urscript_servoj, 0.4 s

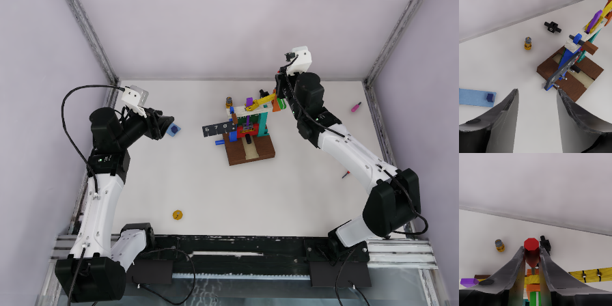R joints 27 87 72 10 14 1, 453 -114 342, 97 23 -7, 23 -97 1, 13. L joints 4 54 50 -7 37 1, 318 229 320, 82 -55 -14, -54 -83 12, 37. Camera -185 27 990, 49 1 -87, 1 -100 -1
servoj([0.4773, 1.5136, 1.2536, 0.1734, 0.2516, 0.0154]) # right
rq_move(216) # right
servoj([0.0645, 0.9444, 0.8731, -0.1293, 0.6527, 0.0090]) # left
rq_move(145) # left

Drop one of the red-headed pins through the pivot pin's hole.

servoj([0.4530, 1.5390, 1.2490, 0.2855, 0.2298, 0.0191]) # right
rq_move(255) # right
